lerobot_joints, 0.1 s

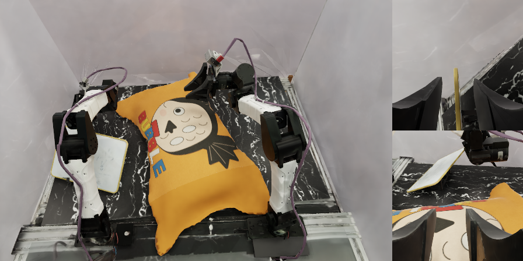R joints 15 117 85 63 -79 31, 410 -16 303, -10 99 8, 99 10 0, 36. L joints 0 129 105 -57 -80 -21, 422 469 160, 3 98 -19, 51 -18 -84, 36. Camera -166 -36 882, 57 0 -82, -4 -100 -3
{"right_j1.pos": 15.0, "right_j2.pos": 116.9, "right_j3.pos": 85.0, "right_j4.pos": 63.0, "right_j5.pos": -79.0, "right_j6.pos": 31.1, "right_grip.pos": 40, "left_j1.pos": 0.1, "left_j2.pos": 129.3, "left_j3.pos": 104.8, "left_j4.pos": -56.6, "left_j5.pos": -79.7, "left_j6.pos": -21.4, "left_grip.pos": 40}

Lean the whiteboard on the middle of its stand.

{"right_j1.pos": 15.0, "right_j2.pos": 116.9, "right_j3.pos": 85.0, "right_j4.pos": 63.0, "right_j5.pos": -79.0, "right_j6.pos": 31.1, "right_grip.pos": 40, "left_j1.pos": 0.6, "left_j2.pos": 127.6, "left_j3.pos": 100.7, "left_j4.pos": -53.9, "left_j5.pos": -79.1, "left_j6.pos": -21.6, "left_grip.pos": 40}
